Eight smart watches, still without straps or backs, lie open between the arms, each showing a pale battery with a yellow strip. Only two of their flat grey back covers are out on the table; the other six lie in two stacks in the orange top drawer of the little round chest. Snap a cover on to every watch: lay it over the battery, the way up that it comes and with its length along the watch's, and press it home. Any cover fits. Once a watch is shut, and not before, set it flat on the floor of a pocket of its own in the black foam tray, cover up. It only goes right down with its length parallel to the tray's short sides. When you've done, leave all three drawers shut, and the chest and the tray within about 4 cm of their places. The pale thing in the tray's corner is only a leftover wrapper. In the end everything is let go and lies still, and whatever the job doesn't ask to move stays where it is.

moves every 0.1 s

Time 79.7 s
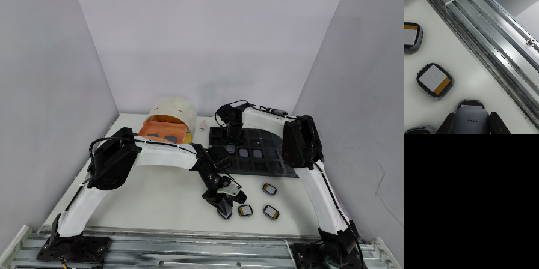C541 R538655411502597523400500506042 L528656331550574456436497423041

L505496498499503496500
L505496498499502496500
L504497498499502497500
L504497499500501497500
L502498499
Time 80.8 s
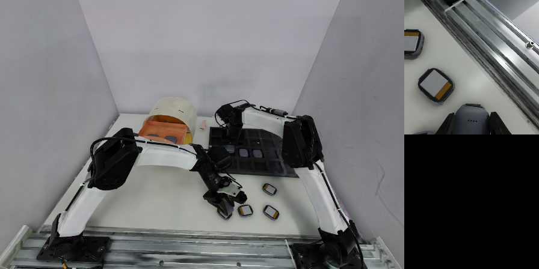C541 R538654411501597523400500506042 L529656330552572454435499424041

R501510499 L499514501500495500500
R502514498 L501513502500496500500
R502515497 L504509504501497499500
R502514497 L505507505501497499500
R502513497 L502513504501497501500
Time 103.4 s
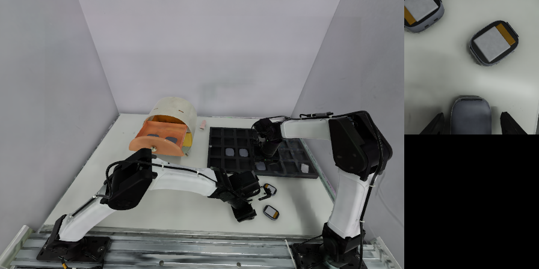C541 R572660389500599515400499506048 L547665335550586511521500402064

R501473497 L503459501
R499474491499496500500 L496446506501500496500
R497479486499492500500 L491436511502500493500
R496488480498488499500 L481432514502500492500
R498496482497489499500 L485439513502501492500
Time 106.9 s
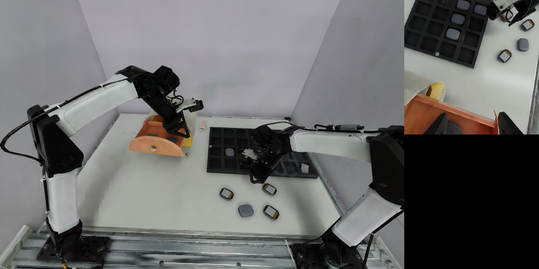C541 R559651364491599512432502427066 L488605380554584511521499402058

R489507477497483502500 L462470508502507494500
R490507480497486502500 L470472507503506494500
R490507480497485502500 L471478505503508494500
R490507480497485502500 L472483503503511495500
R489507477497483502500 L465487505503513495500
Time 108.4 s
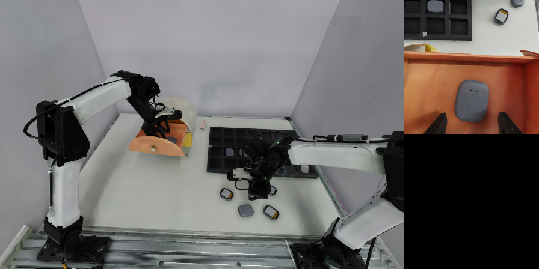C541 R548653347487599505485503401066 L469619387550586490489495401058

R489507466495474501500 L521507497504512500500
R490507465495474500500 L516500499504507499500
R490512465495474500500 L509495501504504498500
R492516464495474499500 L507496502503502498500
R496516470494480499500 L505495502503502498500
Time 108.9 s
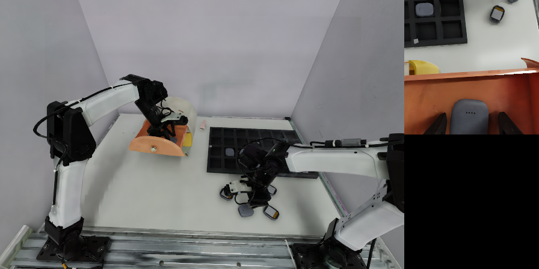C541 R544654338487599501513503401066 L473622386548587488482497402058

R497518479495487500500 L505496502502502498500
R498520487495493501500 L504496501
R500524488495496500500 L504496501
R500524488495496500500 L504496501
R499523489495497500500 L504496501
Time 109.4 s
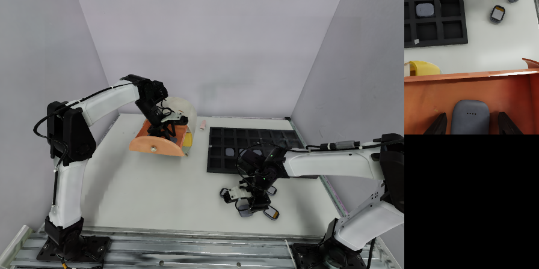C541 R544658336487599500519503402066 L473622386548587489482497402058

R499518489495497500500 L505496501
R499518489495497500500 L505497500
R499518488495497500500 L505498500
R501521488494497500500 L505499500
R501518487494497500500 L504499500
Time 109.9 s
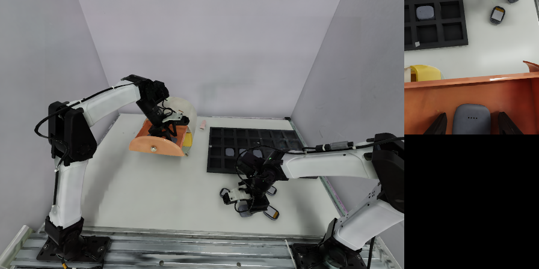C541 R543661336486599501520503402066 L474622386548587489480499402058

R501515488494497500500 L502499500
R500512488495498500500 L501498499
R500511488495498500500 L501498499
R501512488494498499500
R502512487494498499500
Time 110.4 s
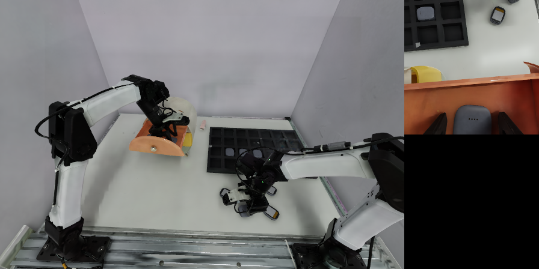C541 R543662336486599500520503402066 L474622386549587489480499402058

R502510488495498499500
R501506491496498500500
R499502496
hold
hold
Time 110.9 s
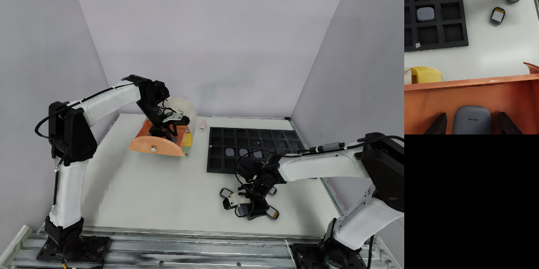C541 R543664333486599495522498402066 L474622386549587489480499402058

hold
hold
hold
R501499501501500499470 L500500500500499500477
R501499501501501499470 L500500500500499500477
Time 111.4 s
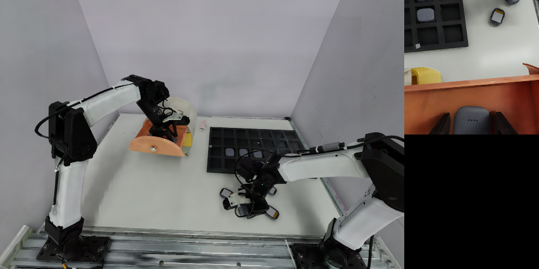C541 R543664333486599495522498403050 L475622386549586489480499402045

R501499501501501499480 L500500500500499500485
R501499501500501499493
R501499501500500499493
R501499501500500499493
L499499499500500500506
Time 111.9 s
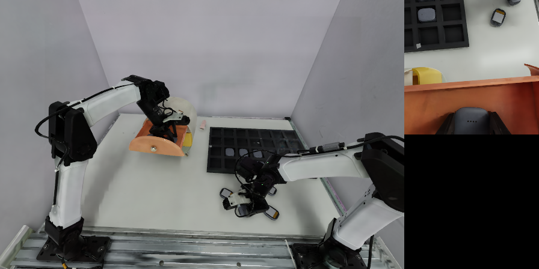C541 R543664333486599495522498403044 L475622387550586489481499402040

R501498501 L499498499
R500492501 L499493499
R500485501 L499487499
R504476509501508501490 L503475500500493499500
R510469517501515501490 L508463502501487497500
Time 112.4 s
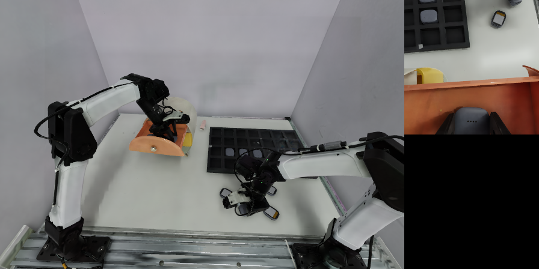C541 R543663333487599494522497403044 L475620387550586490482499402040

R515468525501522502490 L511457502500481496500
R518470530501526501490 L512453501500478496500
R520478530501528501490 L518454496501484496500
R521482528500528500490 L524457491502491497500
R521484530501528501490 L531470485502499499500
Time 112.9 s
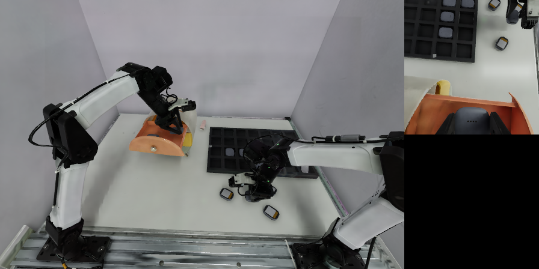C541 R550654345487599499491498400043 L484605385557582499499499400040

R521484533501528501490 L534486482501502501500
R520487535502528502490 L535507483499504503500
R521490536502528501490 L534521485498505504500
R522495536501529501490 L532524487499505504500
R523499537500529501490 L532523489502506502500
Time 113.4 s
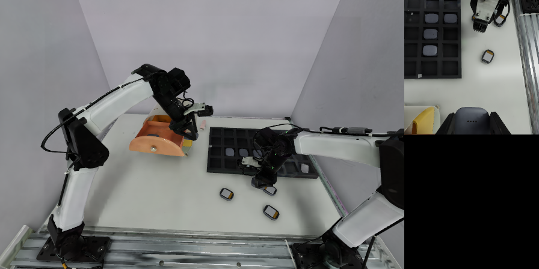C541 R559651358487599504459499409043 L498606375556582491489496401040

R523501538500529501490 L531526490503506501500
R522501539501528501490 L530532491504507500500
R521500541502528501490 L528537492503507500500
R521499542503528501490 L528534493505508499500
R521498543504529501490 L530530493506508497500
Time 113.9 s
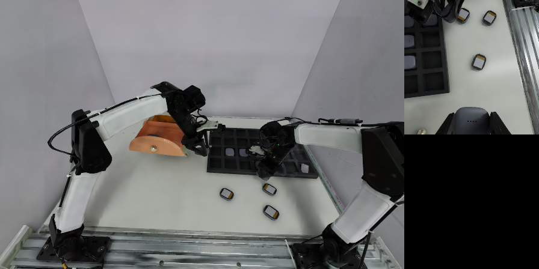C541 R567652369489599505434497425043 L507617367553583484480494402040

R521497543504529501490 L531531493505509497500
R522495543504529501490 L531535492505510497500
R522495544504529501490 L531537491504510497500
R523494543504529500490 L531540489503511498500
R524494541503530500490 L532539488503511498500
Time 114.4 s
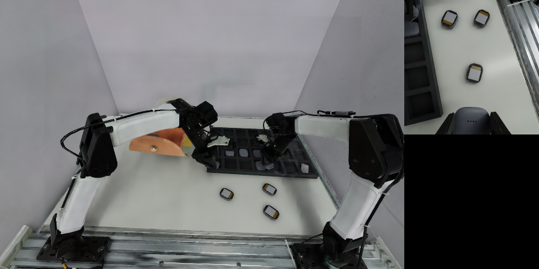C541 R576652386492599511412498452043 L518630360552583479469496405040

R525494539502530500490 L533538487503512497500
R526494537501530500490 L533537486502512497500
R527495535501530500490 L531536486502512496500
R526496532501528500490 L529534487502511497500
R521497523501523499490 L525523492503509496500
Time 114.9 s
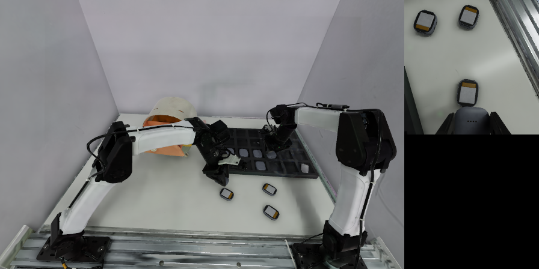C541 R584651400496599514402498483043 L527645352549583472457495410040

R518499519500520499490 L522517496503507495500
R516501516500517499490 L520512499503506495500
R515502517501515499490 L519510501503505494500
R516503515501514499490 L517511501503505495500
R514501513501512499490 L514510501503505496500
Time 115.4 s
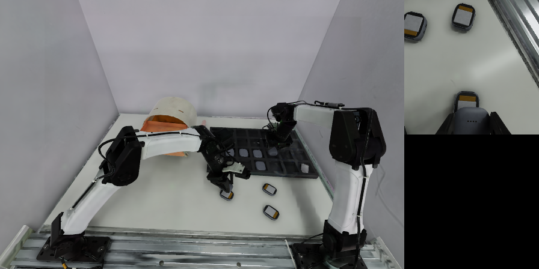C541 R588652405498599514400499499043 L531650350549582470453495412040

R511499511501510499490 L513508500503504496500
R509501508502507499490 L511508501502504497500
R508504505502505499490 L510508503502503496500
R507507504501504499490 L508510504502503497500
R507510504501504499490 L507511504502502497500
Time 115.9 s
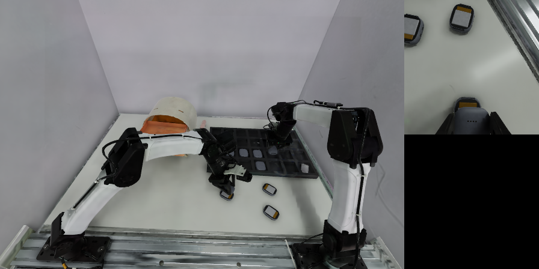C541 R589653407499599514400499503043 L533652349550581470452497413040

R507509504502504499490 L505511503502502498500
R507507504502504499490 L504511503
R507504504502503499490 L503510502
R507502505503503499490 L502509502
R507502505503503499490 L502509502
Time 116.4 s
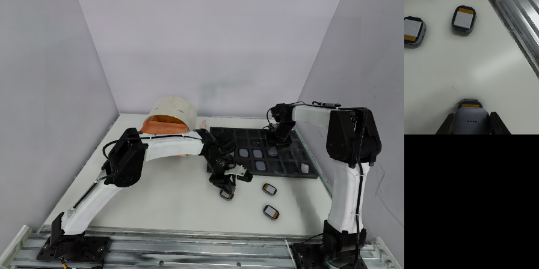C541 R589654406499599513400499503043 L534653350551581470451498413040

R507502505503503499490 L502509502
R506502504502503499490 L502509502
R504500503 L501506501
R502500501
L502496501
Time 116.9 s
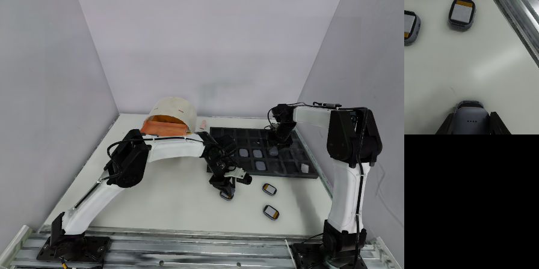C541 R591655408501599515400500506043 L534656350549581469450498413040

L502495501
L501496501
L501496501
L501496501
L501496500
L501496501
L501496501
L501496501
L501496500
L501496500
L501497501
L500497501
L500498500
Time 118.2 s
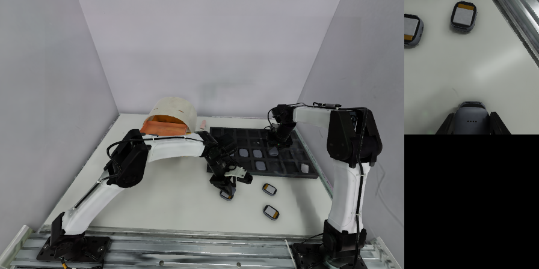C541 R591655407501599515400500506043 L534655350550581470450499414040

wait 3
R500501500
R501504501
R501507501
R500509501
R500511501
R499511503
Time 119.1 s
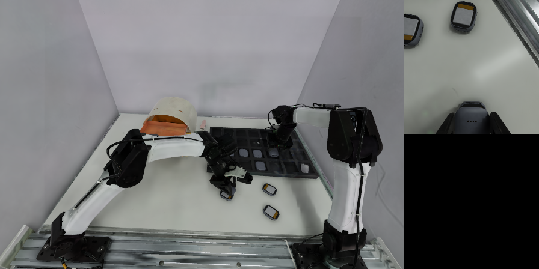C541 R591657407501599514400500507043 L534655350550581470450499414040

R499511503
R499510504
R499511504
R499511503
R499511503
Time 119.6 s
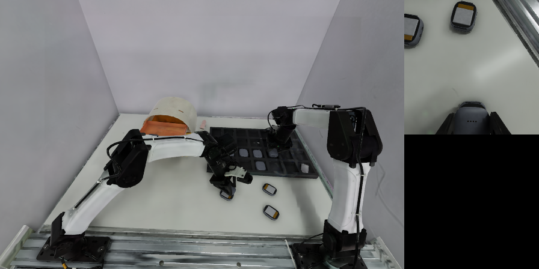C541 R591658407501599515400500507043 L534655350550581470450499414040

R499512502
R499511502
R499511502
R499511501
R499511502
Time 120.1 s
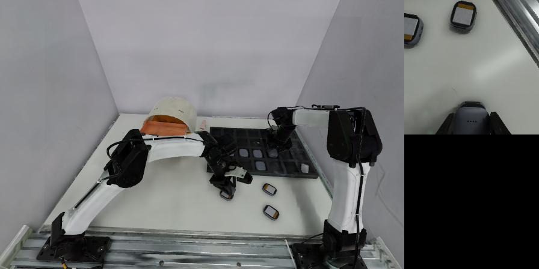C541 R591659407501599516400500507043 L534655350550581470450499414040

R499511501499499500514
R499508500499499500505
R499504500
R499500500500500500494
hold
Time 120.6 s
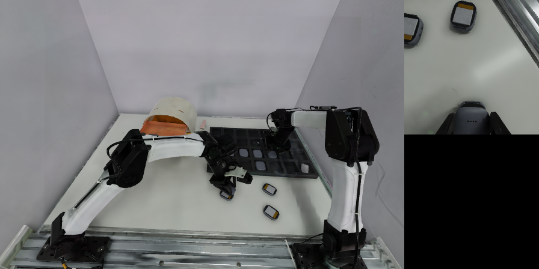C541 R591661408501599515400500507047 L534655350550581470450499414040

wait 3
R499499499
R500495499
R500491499
R500480499
R499470500
R495468488501492501500
R490471474501484501500
R486481459501477501519
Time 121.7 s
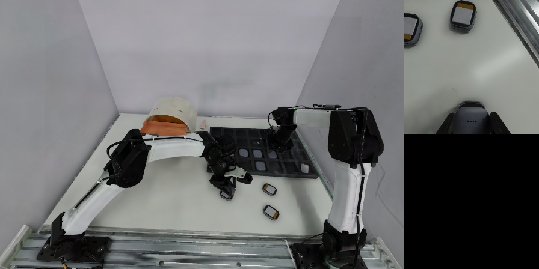C541 R591658405501599514400501503047 L534655350550581470450499414040

R483487455501474501519
R483489471503479501513
R480492475504477502500 L500505501
R480493475505475502500 L500510502
R483492479505480502500 L501510502
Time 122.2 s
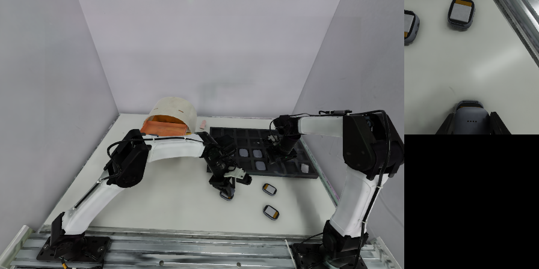C541 R587658387498600509403500476066 L533657349549582469450497414040

R481490477505478503500 L503511502
R479490476506476503500 L505513502
R478493465504472503500 L504516502
R476492460504470503500 L504517502
R476490461504470503500 L503519503
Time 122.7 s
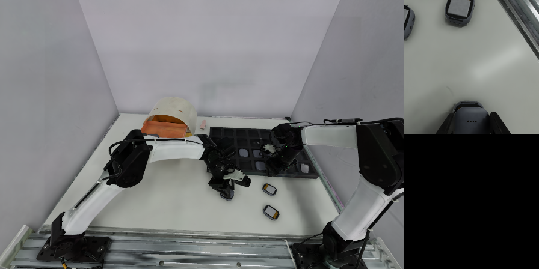C541 R582659374495600508413499450066 L533659349549581469450498414040

R476490461504470503500 L502521503500499500500
R478494463504471503500 L498525502500499503500
R480498467503474503500 L496527500500499505500
R483501473502478503500 L493531500499499507500
R487505485502485503500 L490536499499499509500
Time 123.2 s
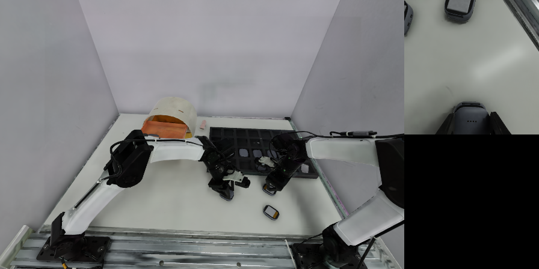C541 R576659359492599506432499427066 L533661349549582470450498413040

R490507494503490503500 L487540499498498510500
R492508500503494504500 L485542498498498511500
R492507502503496503500 L483544497498498512500
R492507502502497503500 L484544497498499512500
R493506501501498503500 L483545497498499513500
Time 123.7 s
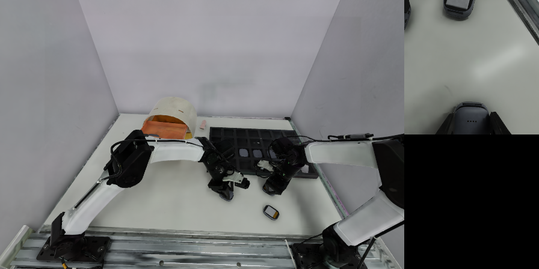C541 R575663359491599508435500424066 L533662349549582470450499413040

R493507499500497503500 L483543498498498512500
R493507499500498502500 L483543498498498512500
R493508499500498502500 L484541498498498511500
R494507499500498502500 L484541498498499511500
R494504499500498502500 L484541498498499512500
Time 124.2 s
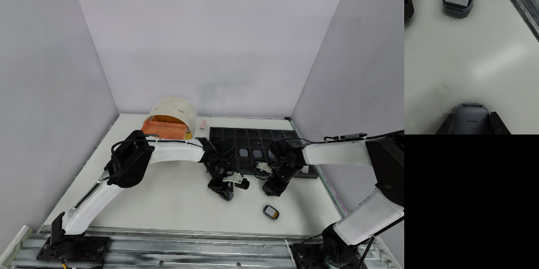C541 R575665359490599508435500424066 L532663349549582470450498413040

R494501499501498502500 L484540497498499512500
R494500499501498502500 L484540497498499511500
R494500498500498502500 L484539498498499511500
R494499498 L484539498498498511500
R495499499 L484539498498499511500
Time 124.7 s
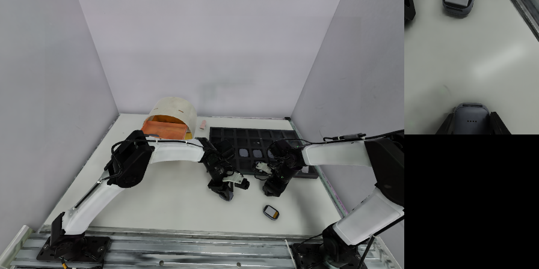C541 R574666359490599508436500423066 L532663349549582471450498413040

R496499499 L485539497498499511500
R498499500 L484539498498499511500
L484539497498499511500
L485538497497499511500
L485537496497499511500
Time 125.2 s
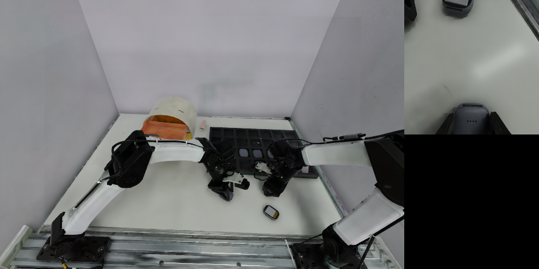C541 R574666358488599508437499423066 L532663349549582471450498413040

L485537496497499511500
R500499500500500500474 L490523498499499507500
R500499500500500500474 L496509499500500502500
R500499500500500500482 L500499500501500499500
R500499500501500500495 L499500501501500500525
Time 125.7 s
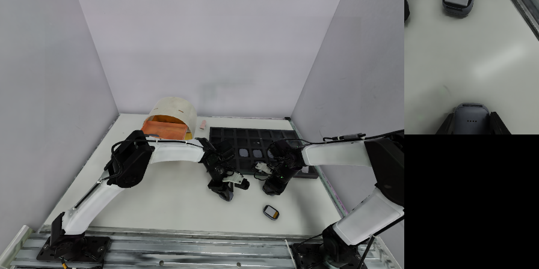C541 R573666358488599508437499423045 L532663349549582471450499413043

R500499500500500500495 L499500502501500500525
R500499500500500500495 L500493502501500500518
R500499500500500500505 L504484502
L505470502502500497500
L507456503502500496500
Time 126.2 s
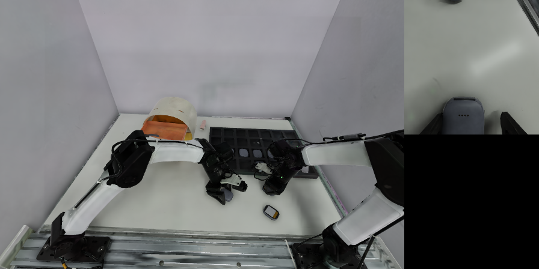C541 R573666358488599508437499423045 L529665348544585470451494413064

L503442505502497494500
L500430505502495491500
R500498500 L494424504502493490500
R500494500 L489425503501492489500
R500490500 L484432506500490490500
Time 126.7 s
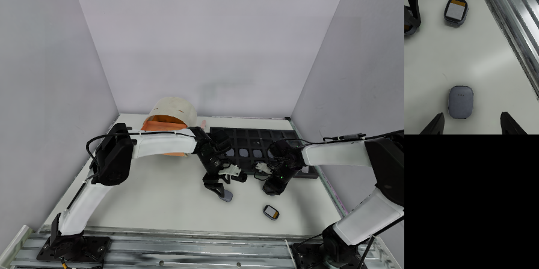C541 R574666358488599508437499423045 L527649347547584472454496411064

R500486501 L481440508499489491500
R488480497 L480443510499489491500
R476477492 L481442510499490490500
R466475485500499500500 L480441509499490490500
R463482483 L479442510499491490500
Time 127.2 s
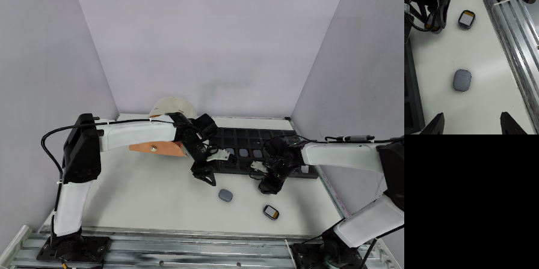C541 R567659356487599508441499419045 L517633350554581478466498406064

R464489483499505499500 L477444510499492490500
R464494483499506498500 L476447510499493491500
R476497490500507498500 L483458507499495492500
R475499492500507498500 L482460508499496492500
R473504491500508497500 L480460510498496492500
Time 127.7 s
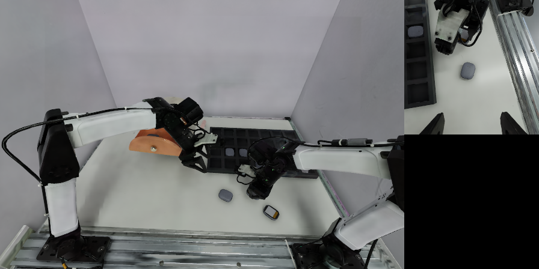C541 R551656348485599507443497418045 L507619354560579485476499403064

R464505488500506497500 L476457513498495492500
R471504491500506498500 L481460511499496492500
R472502495501507498500 L481457512501497491494
R470501496502507498500 L481455513502498491494
R461501492503506498500 L477450518502498490495
